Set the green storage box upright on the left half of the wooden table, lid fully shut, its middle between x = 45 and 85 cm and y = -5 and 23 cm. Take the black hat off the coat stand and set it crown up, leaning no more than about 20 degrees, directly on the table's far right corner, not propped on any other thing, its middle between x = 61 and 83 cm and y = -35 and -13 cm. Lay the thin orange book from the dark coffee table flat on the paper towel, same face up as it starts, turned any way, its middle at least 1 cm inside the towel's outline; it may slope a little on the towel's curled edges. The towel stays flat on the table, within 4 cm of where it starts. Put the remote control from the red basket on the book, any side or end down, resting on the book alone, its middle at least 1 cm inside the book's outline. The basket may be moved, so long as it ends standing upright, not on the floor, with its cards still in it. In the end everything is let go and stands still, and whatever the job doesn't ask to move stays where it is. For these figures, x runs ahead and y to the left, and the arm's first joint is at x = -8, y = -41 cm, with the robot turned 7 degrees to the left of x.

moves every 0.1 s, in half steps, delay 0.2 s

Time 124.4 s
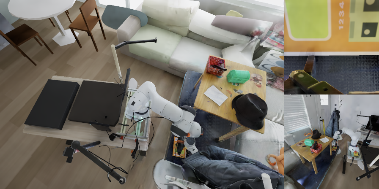C562 R616879294519598494521502598088e567720319

R512498520504510499500
R512498520506510497500
R512498520504510497500
R512498520504510497500
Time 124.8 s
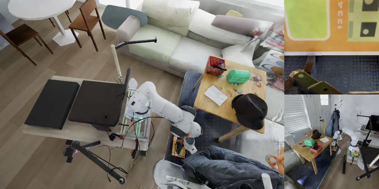C562 R615879294518598494523502597088e567720319

R512498520504510497500
R512498520506510497500
R512498518506510497500
R512498518506512497500
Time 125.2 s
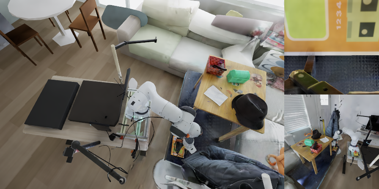C562 R613879295518598493525502597088e566720318

R512498518506512497500
R510498517504512497500
R510498517504510497500
R512498518504510497500
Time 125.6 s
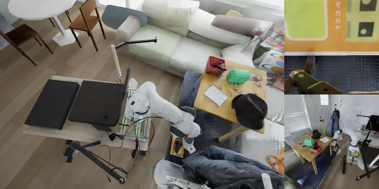C562 R611879296517598493527502596088e566719318

R514498516506510497500
R514498514506510497500
R512498514504512497500
R512498514504512497500
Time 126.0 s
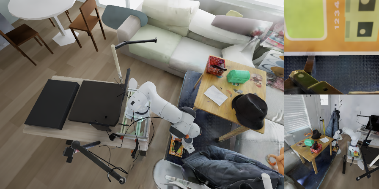C562 R609879296516598493529502596088e565719317

R510498513504512497500
R512498514506512497500
R512498514506512497500
R512498514504512497500
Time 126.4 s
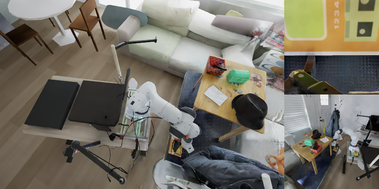C562 R607879297515599493531502595088e565719316

R512498514504512497500
R513498512504512497500
R513498512504512497500
R513498512504512497500
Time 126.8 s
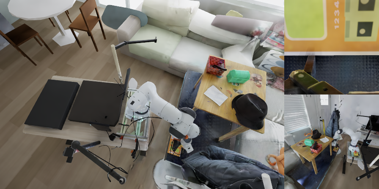C562 R605879297514599493533502594088e565719316

R513498512504512497500
R513498512506512497500
R513498512506514497500
R513498512506514497500
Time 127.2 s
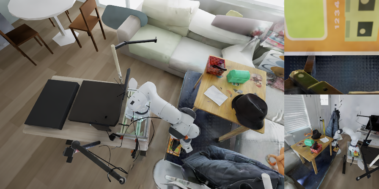C562 R604879297513599492535503594088e564719315

R513498510504514497500
R513498510504512497500
R513498510504512497500
R513498510505512495500
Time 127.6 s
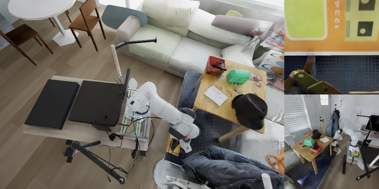C562 R602879297512599493537502593088e564719315

R511498510505514495500
R513498510505514495500e498496498
R519498507505514495500e502496502
R523496507505512495500
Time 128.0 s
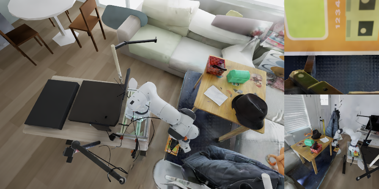C562 R599879298511599493540502592088e563718314

R521496507503510496500
R522496505503510496500
R520496505503510496500
R522496503503508496500
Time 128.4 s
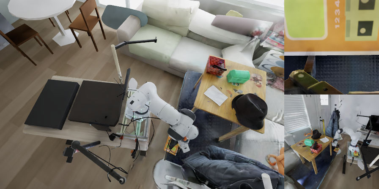C562 R597879298511599493543502590088e563718313

R526496503503506496500
R528496504503506494500
R530496504503506494500
R530496502503506494500
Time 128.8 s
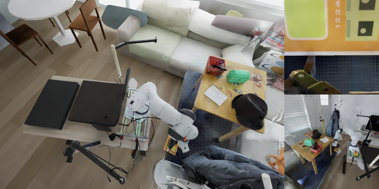C562 R596879298510599493545502589088e563718313

R530496502503506494500
R530496502503504494500
R530496502
R526496503
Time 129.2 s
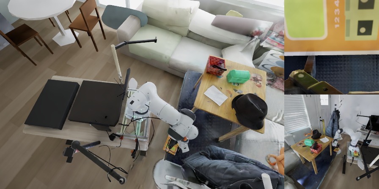C562 R597879298510599493546501589088e563718313

R522498501
R514500500
R508500497
hold
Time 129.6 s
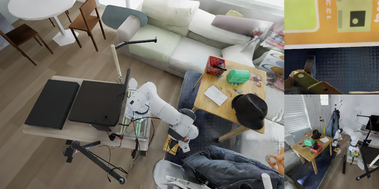C562 R599878299512599494547499588088e563717313

hold
hold
R496502499
R496502499
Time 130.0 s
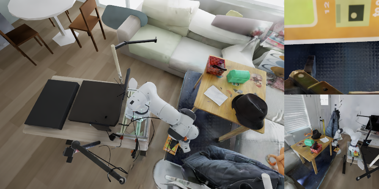C562 R600878299513599494547499588088e563717313

R496502499
R496502499
R496502499
R496502499
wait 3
R504498501
R508492499
R514478498
R521462495
R519436496502502498500
R514414498e501412508
R479426523512496498500
